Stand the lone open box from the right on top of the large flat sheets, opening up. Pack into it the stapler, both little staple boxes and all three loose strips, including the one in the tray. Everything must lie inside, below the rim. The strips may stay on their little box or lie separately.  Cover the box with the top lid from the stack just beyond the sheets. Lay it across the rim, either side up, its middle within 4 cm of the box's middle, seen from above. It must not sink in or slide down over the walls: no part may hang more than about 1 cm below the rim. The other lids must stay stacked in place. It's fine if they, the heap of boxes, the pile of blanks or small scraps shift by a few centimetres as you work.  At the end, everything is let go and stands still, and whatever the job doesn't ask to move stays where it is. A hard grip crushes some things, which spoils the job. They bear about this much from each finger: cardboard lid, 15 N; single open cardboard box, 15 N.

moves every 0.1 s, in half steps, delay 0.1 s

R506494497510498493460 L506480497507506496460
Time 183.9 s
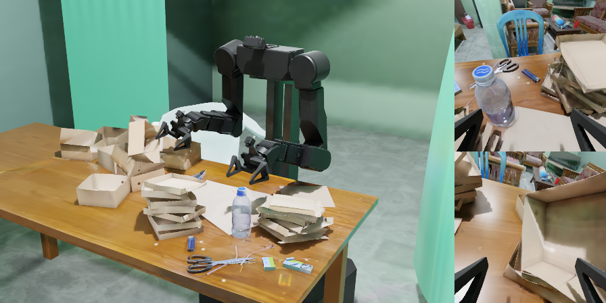C520 R435668736437536431423471556099e495675836 L508669644438535430426502567099e594680722

R510488493519494485460 L507462499512514492460
R514462482519490485460 L515424484507516493470
R511450482523490487460 L523410474509518492491
R515454481525488486476 L524418467509516489500
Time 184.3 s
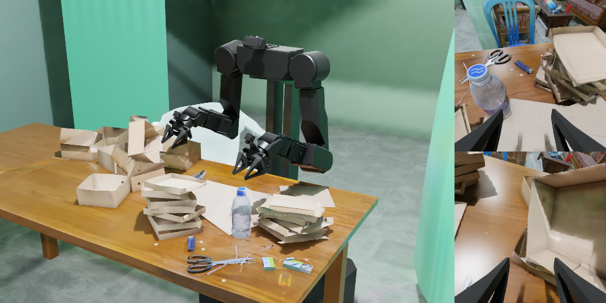C520 R437669736446559440417474550036e488675831 L509663645433551446435495576055e594678712

R515456481523488484491 L526426460511512488500
R511462485519490488500 L527448449513506488500
R506468486512492495500 L527464438511502488500
R506480492510494496500 L529490433512498486500e530452419
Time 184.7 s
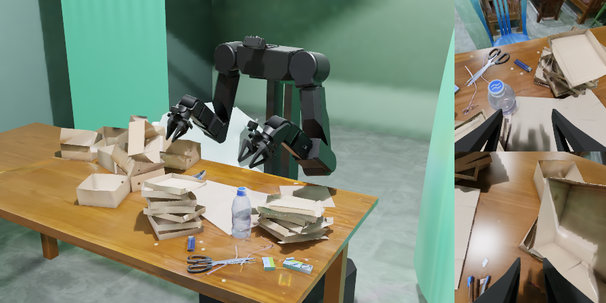C520 R440664733457574448412478542025e475674822 L513652637434562456440492579055e595672695

R505486493509494498500e417464510 L529504431512494486500e539448424
R503484492504494499500e355422537 L527514435511496482500
R500488500511490503500 L516516443512496486500
R504488499511490503500 L513516445513496488500
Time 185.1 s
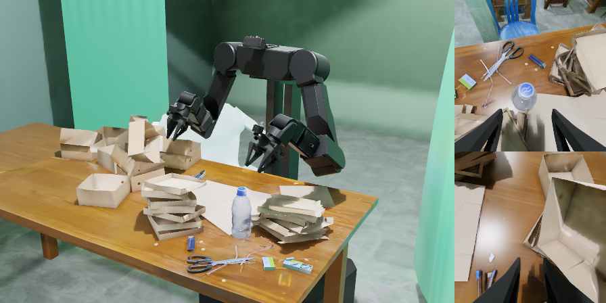C520 R440662733461578452411480540025e457664823 L519653624442570459435491575055e600664683

R510488493508492500500e379398494 L517518444513496488500e533444441
R510490496510492499500e390398486 L520516442511494488500e540436437
R503488500511492501500 L530520438507492481500
R509488498512492495500 L518520446511492488500
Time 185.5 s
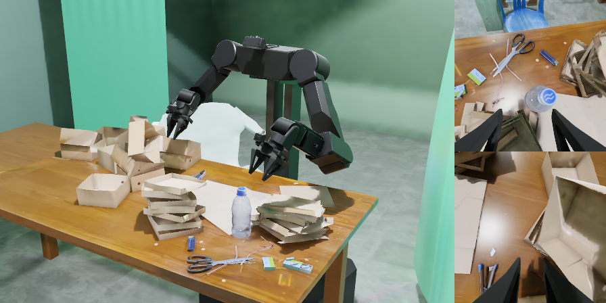C520 R442661732465582455409481537025e435645821 L523655613449577461431490571055e603656674

R510486496515492492500 L511526452512492489500e508456461
R501480499516492497500e424384455 L515530451510488491500e513454461
R503482497516492497500e443400457 L527530446506486486500
R504486499517492495500 L517532453508484490500
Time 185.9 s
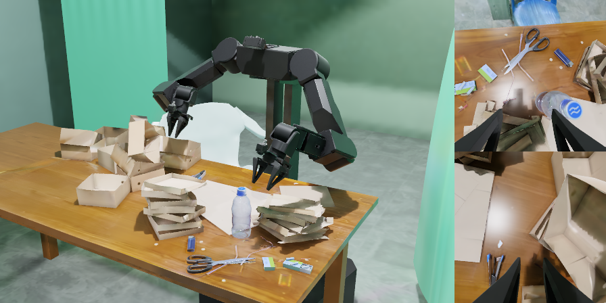C520 R444659731473589464406485532025e422628814 L525660604456582463425489565055e603650668

R506488497516494491500 L509538459506482492500
R502484493522496488500 L506540462505480493500e493480480
R499480487529494484500e467396443 L502542469506482495500e491480481
R482474471530494486500 L501544475505484490500
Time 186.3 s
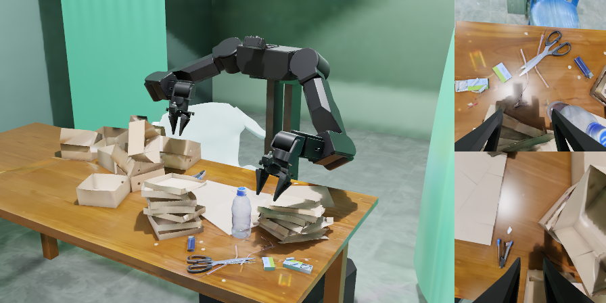C520 R448656731487597479403492524025e416613805 L526667597464585462417489554055e601647665

R472480460529496487500 L514538465502478493500
R463498447522498491500 L501542475502478496500
R445504439516500499500 L491550484501480499500
R439514445513504499500e501460450 L482552492503482500500e469508498
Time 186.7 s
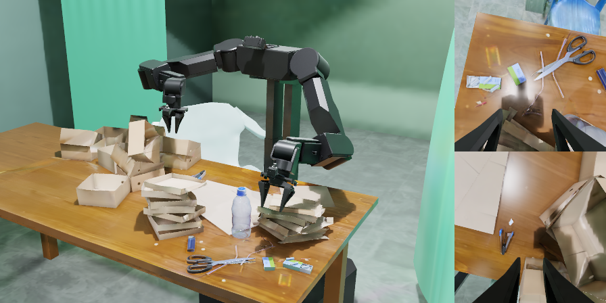C520 R442654723495600494402496519025e414600795 L530673590474586455408492538055e597647664

R438512443510504502500e501458448 L488550489503480497500e470504497
R435510446510502505500 L491542487499482496500
R439512445510502502500 L486542488499482499500
R442516445511502501500 L483546496501484499500
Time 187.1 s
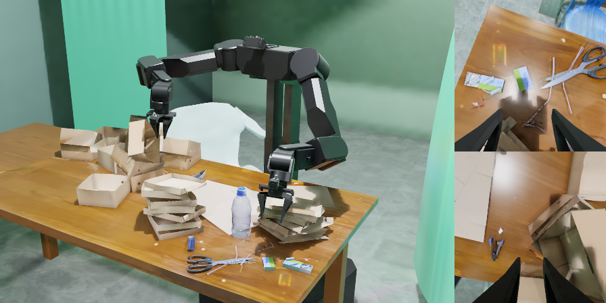C520 R432656713494600501402494518025e415594785 L531680586483585451403493523055e592648664

R441512443510504502500e512466435 L486544494503484497500
R438510443510504502500e516458431 L488540492501484499500
R432506446511502506500 L488536489499484499500
R436510444507504502500 L487536495501486499500
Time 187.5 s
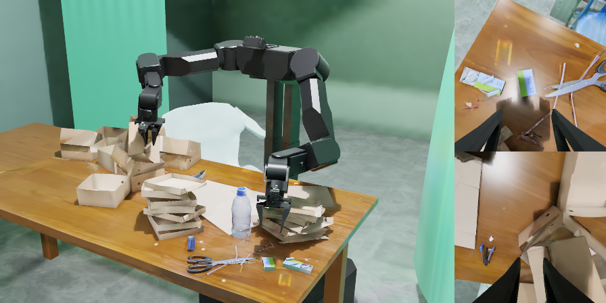C520 R422658702494599508402492516025e417591774 L531687583490585448401495510055e586650664

R439516447507504502500 L487534495501486499500
R439522450507506502500e529484428 L489526494500488500500
R439526450504506502500e534484424 L489524497501492499500
R433530456500504508500 L490520498501492499500
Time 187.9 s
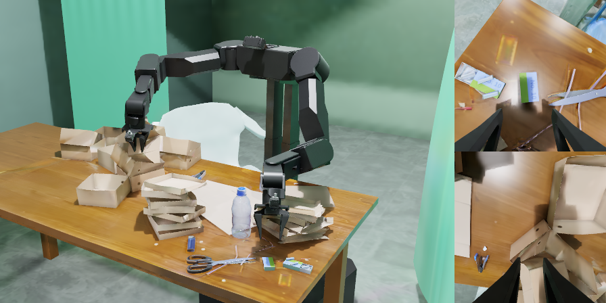C520 R413663692494599513401492514025e422590762 L530692582496585448400496502055e581650664

R438536459493506507500 L492516497500492500500
R447554475487506506500 L490514498500494500500
R461574487486504505500 L490514501
R480558502493502501500e506524489 L490508501501498501500
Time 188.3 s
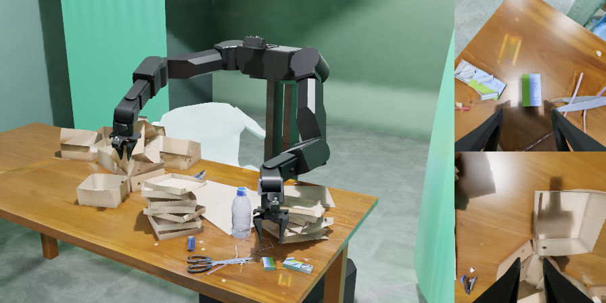C520 R403670685490599502402490517025e425592755 L531694580499585448400497497055e578650664

R486546499491502502500 L489502502
R488538492487500504500 L487500501
R489538494487500504500 L486500502
R491542502493502501500 L487502504
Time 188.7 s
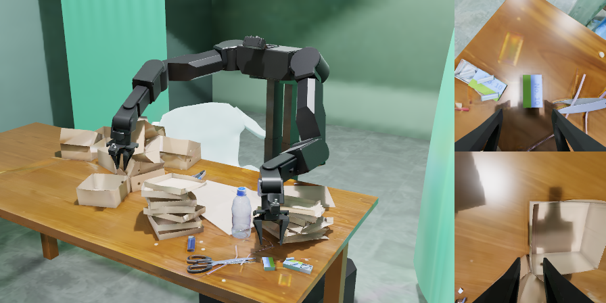C520 R400677683487599494402489518025e426596754 L531695580499585448400497496055e578650664

R494538505494502500500 L490502504
R489526502493502501500 L496500501
R490522501494500500500
R491522502494500500500
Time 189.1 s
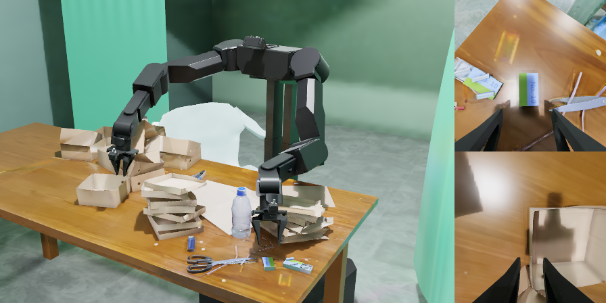C520 R400681682487599490402489518025e426599755 L529695581499586448400496496055e577650664

R488524505494502500500
R494524505494502500500
R491522505
R494516508
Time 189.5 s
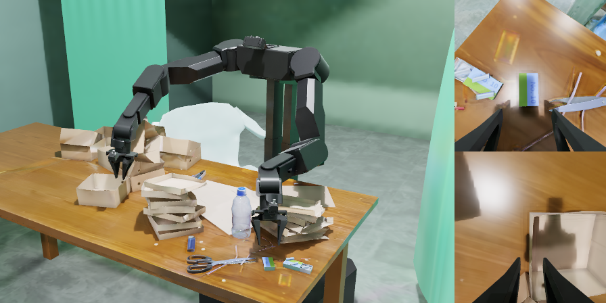C520 R399684682487598486402490519025e426600755 L529695581499585448400496496055e577650664

R493510507
R496508504
R497508503
R496508504
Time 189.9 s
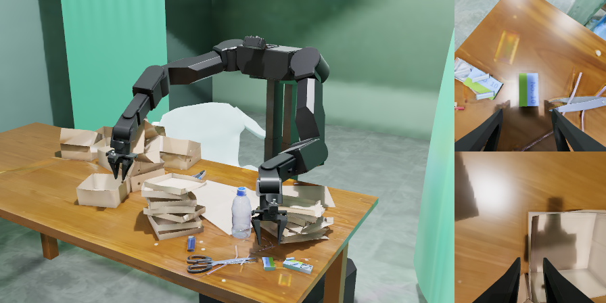C520 R398685682486598486403489519025e426601755 L529695581499585448400496496055e577650664

R498506504
R500504503
hold
hold
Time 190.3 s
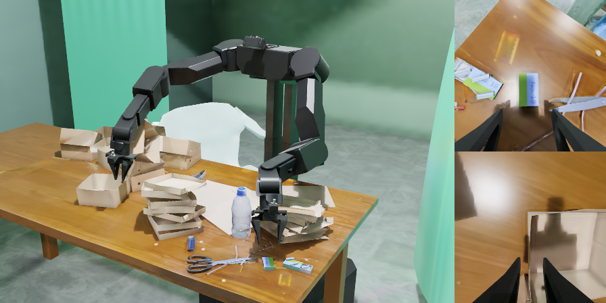C520 R399685682487598486402490520025e426602755 L529695581499585448400496496055e576650664

hold
R500510497 L499510487
R499518493 L497520476500498500500
R498528491500500500500 L497534476506496500500
R505530485 L495542483507496499500
R511524482 L499544490507496499500
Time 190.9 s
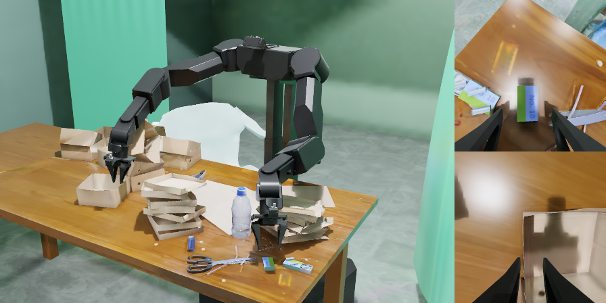C520 R397690682487598486403490520025e427604753 L529698574499584446400496495055e573647662

R506522486 L500540497507498499500
R502518490 L501534501
R500518492 L498528504
R503514492 L497522506
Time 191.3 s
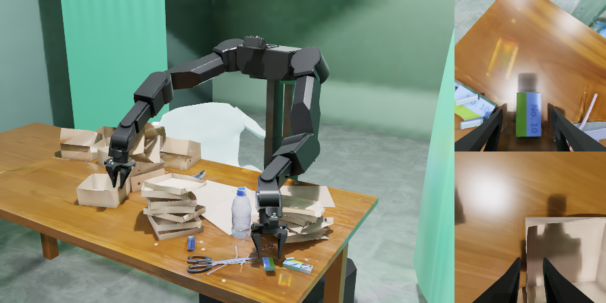C520 R396694681487598486403490520025e430607750 L530703573501585448400497495055e569645660

R505512490 L496520504
R506512492 L494520503
R506514492 L496520504
R506512492 L495518507
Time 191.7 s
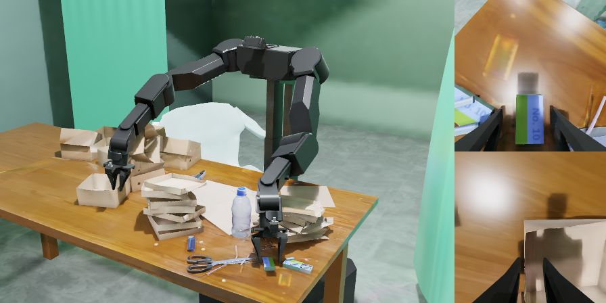C520 R396696681487598486403490520025e431609748 L529706573500585448400497495055e568644660

R508506490 L495514507
R506502492 L494508505
R507500493 L493504504
R509500492 L493502504
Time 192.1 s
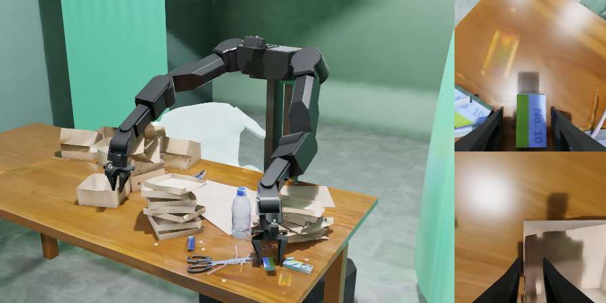C520 R396697681487598486403490521025e432610748 L530707573501586449400498494055e567644660

R512500492 L493504504
R509500492 L496502504
R509500492 L497502503
R506500495
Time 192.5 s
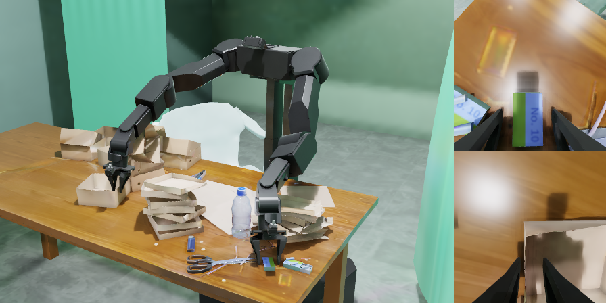C520 R397697680487598486403490520025e433610747 L529707573500586449400497495055e566644660

hold
hold
hold
R499500501499498501480 L500500500500500500469
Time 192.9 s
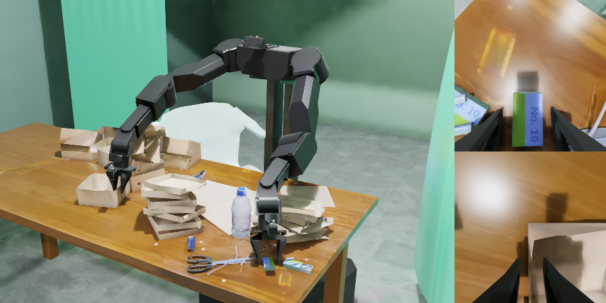C520 R397697680487598486402490520025e433610747 L529707573500586449400497495055e566644660

R499498501499500501480 L500500500500500500469
R497498503500500500490 L500500500500500500482
L500500500500500500495
R496498501 L500500500500500500495
